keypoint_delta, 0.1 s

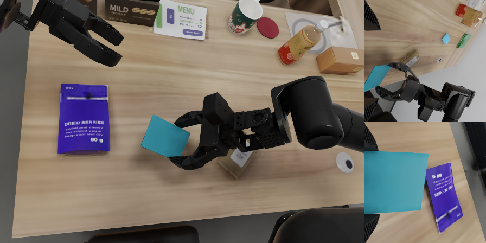R 161 630 179, -66 76 1, 17 14 98, 88. L 28 501 321, 91 34 -25, -2 -56 -83, 94. Camera 724, 27 90 34, 96 -29 0

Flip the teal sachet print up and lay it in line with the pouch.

R523488534467458516465469486 L517505503514466519517463521
